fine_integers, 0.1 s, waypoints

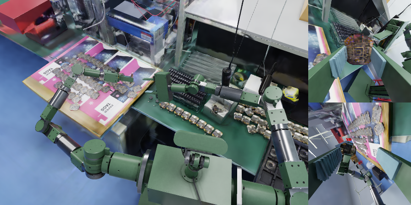R 492 287 212, 24 89 -40, -46 -26 -85, 68. L 514 389 216, 30 -90 -33, -67 -44 59, 43. Camera -264 66 1119, 58 14 -80, 23 -97 0
49231,28732,21164,-18750,6343,830,6765,51393,38936,21648,19118,-5607,8107,4338

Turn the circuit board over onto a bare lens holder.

50964,31512,23055,-16398,8860,2278,6760,52100,37337,22261,18468,-5514,8435,2955
